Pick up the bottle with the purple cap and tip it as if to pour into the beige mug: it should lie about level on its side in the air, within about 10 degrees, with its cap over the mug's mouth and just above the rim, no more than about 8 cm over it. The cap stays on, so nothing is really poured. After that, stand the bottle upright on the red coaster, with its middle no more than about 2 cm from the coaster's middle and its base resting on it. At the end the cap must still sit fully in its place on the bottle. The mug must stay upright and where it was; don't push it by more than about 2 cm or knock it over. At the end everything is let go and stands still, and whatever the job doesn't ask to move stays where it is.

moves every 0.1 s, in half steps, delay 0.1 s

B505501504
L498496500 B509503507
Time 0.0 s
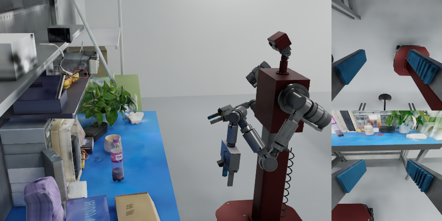C520 R572711791408538494493501600075e706674795 L566708596497600500490500600074e608679583 E500534

L498496500 B514505510
B517506511
B517507512
B517507512
B517507512
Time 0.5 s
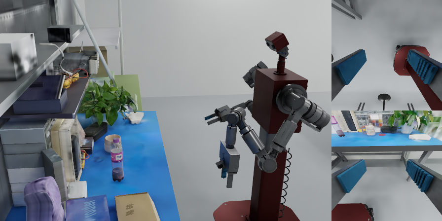C520 R565711788408538492491501600075e700674795 L564708593497600500488500599074e606679581 E500534

B517506512
B517506512
B517506512
B517507513
B517507513
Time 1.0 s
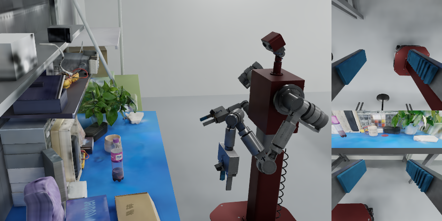C520 R557711783408538489488501599075e692674794 L562708588497600500485500599074e604679577 E500534

B518507512
B518507512
B518507512
B517507512
B517507512
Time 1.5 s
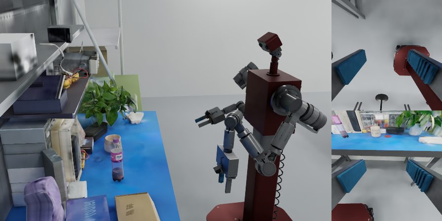C520 R549711777409538486485501599075e683674793 L560708582497600500482500598074e603679573 E500534

B517506512
B517506513
B517506512
B517507512
B517507512
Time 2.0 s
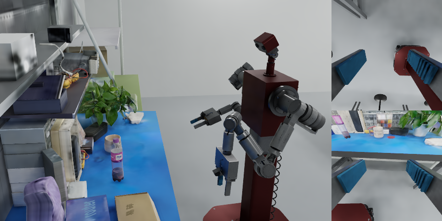C520 R541711772409538483482501598075e675674792 L559708577497600500479500598074e601679570 E500534

B517507512
B517507512
B517506513
B518506513
B518506513
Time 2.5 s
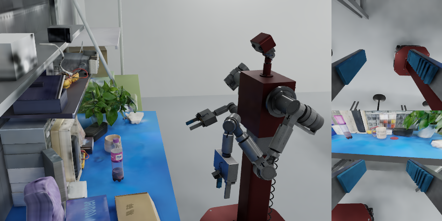C520 R533711766410538480479501598075e666674790 L557708572497600500476500597074e600679566 E500534

B518507512
B517507512
B517507512
B517507512
B517506512
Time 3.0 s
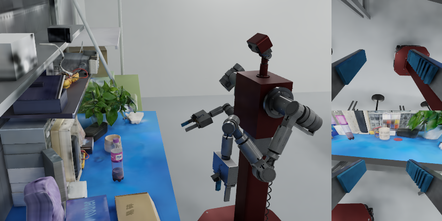C520 R526711760410538477476501597075e658674788 L555708567497600499473500596074e598679562 E500534

B517506512
B517506512
B517507513
B518507513
B518507513
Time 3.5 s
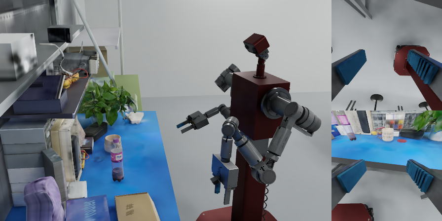C520 R518711754411538474473501596075e650674786 L554708561497600499470500595074e597679558 E500534

B518507512
B518506512
B517506512
B517506512
B517507512
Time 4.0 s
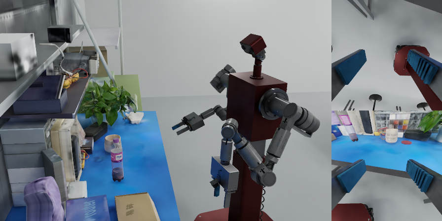C520 R511711747412538472470501595075e641674783 L553708556497600499467500594074e596679554 E500534

B517507512
B517507512
B518506512
B518506512
B518506512
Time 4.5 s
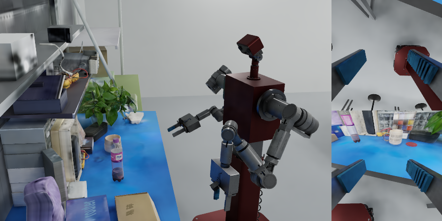C520 R504711740413538469467501594075e633674780 L552708551497600499464500593074e595679550 E500534

B517507512
B512505509
B508503505
hold
hold
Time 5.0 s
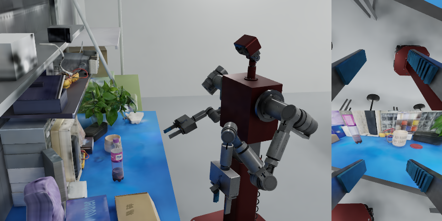C520 R499711735414538467464501593075e627674778 L551708546497600499462500592074e595679547 E500534

hold
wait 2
R497500497e498504499
R492504486497500501500e491512496
R485510473495498502500e481524495
R475512460494496504500e471536491
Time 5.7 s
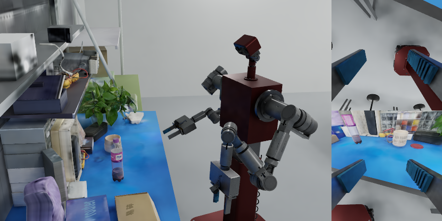C520 R498712733413537467465502593075e625676777 L551708546497600499461500592074e595679547 E500534

R467512448492496503500e460546486
R459512435491496505500e451552483
R453510423491496507500e442556479
R449504417492494510500e432556476
R443496409491492512500e422556474
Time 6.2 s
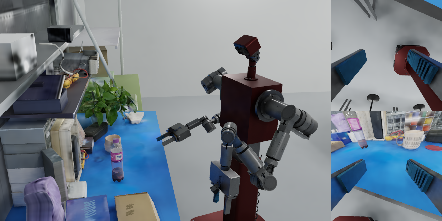C520 R487716716413530460461508592075e612689773 L551708546497600499461500592074e595679547 E500534

R439490403491490512500e415552471
R438484400493490512500e410546467
R439478399494490515500e406540465
R439470399496490516500e402532464
R440466406498490516500e404522465
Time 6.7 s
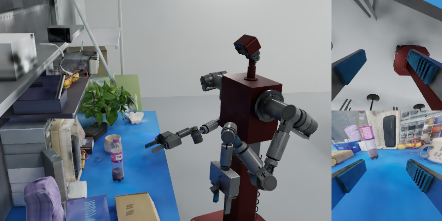C520 R471713689415517451452511587075e589701765 L551708546497600499461500592074e595679547 E500534

R442464413498490516500e405514467
R445462420500490515500e411506469
R451462429500492515500e419500470
R458464438499492513500e429496474
R462468449502494512500e438494478
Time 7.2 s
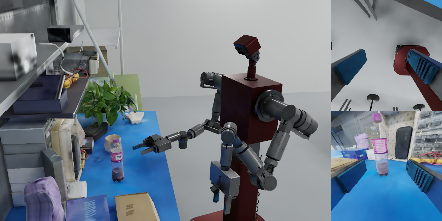C520 R457704667418505443443505582075e566705756 L551708546497600499461500592074e595679547 E500534

R468474462501496509500e452492481
R478480474502496507500e467494487
R489488485e481496495
R496494494e493498497
hold
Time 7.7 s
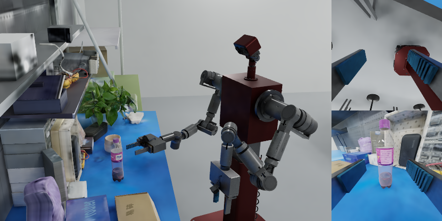C520 R451699659420501440440501580075e555703752 L551708546497600499461500592074e595679547 E500534

hold
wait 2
R490502492
R482502484499500502500
R481500482
R479504481
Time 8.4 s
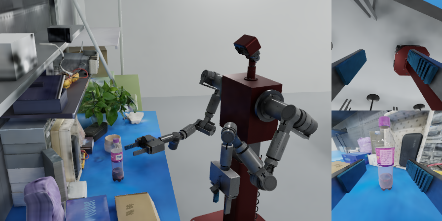C520 R449700657420501440440501580075e552702751 L551708546497600499461500592074e595679547 E500534

R479502481
R481500484
R481500484
R481500484
R479500483
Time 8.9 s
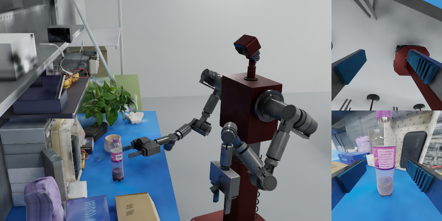C520 R443701652420501440440500580075e544700748 L551708546497600499461500592074e595679547 E500534

R479498483
R479500483
R481500484
R481498484
R479498483
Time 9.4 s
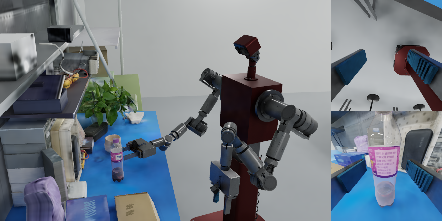C520 R437701648420501440440500580075e538696744 L551708546497600499461500592074e595679547 E500534

R478498485
R479498483
R479496483
R480496486
R482498486
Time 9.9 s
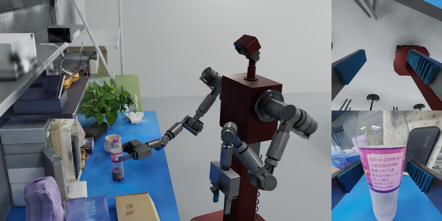C520 R431701644420501441441500580075e531692740 L551708546497600499461500592074e595679547 E500534

R489498489
R495498496499500502460
R498500499499500502460
R500500500500500500460
R500500500500500500460
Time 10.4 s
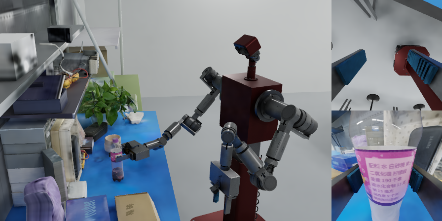C520 R430701642420500440440500580058e529689738 L551708546497600499461500592074e595679547 E500534

R500500500500500500460
R500488500
R500476500
R500472500
R502472501
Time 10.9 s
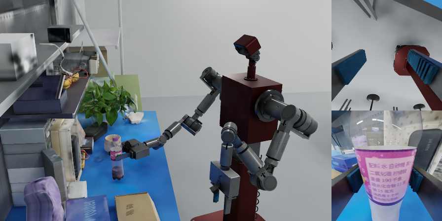C520 R430698642420500440440499580058e530690738 L551708546497600499461500592074e595679547 E500534

R500472500
R500474500
R500474500
R500486500
hold
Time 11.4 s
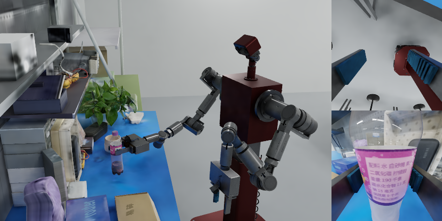C520 R430691642420500440440499580058e532692737 L551708546497600499461500592074e595679547 E500534

hold
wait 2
R490490513490504494490e503502499
R465470555459518478490e512506498
R438458613421536460490e519512497
R424472666394548447490e525514497
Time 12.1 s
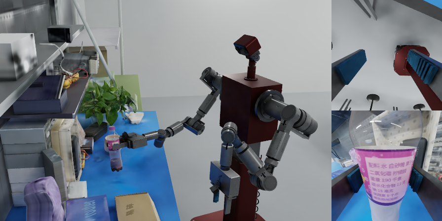C520 R424686651414498449450526583058e534693736 L551708546497600499461500592074e595679547 E500534

R428508699381554442490e529516497
R448550707380556444490e530516495
R473580687392554451490e530514495
R495584644416544462490e524510494
R503558585449528478490e516506498
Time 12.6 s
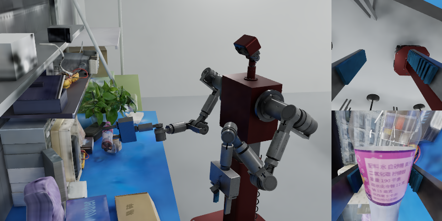C520 R410696702401516496515598517058e541696735 L551708546497600499461500592074e595679547 E500534

R503522529482510491490e504502500
R501502503
hold
hold
hold
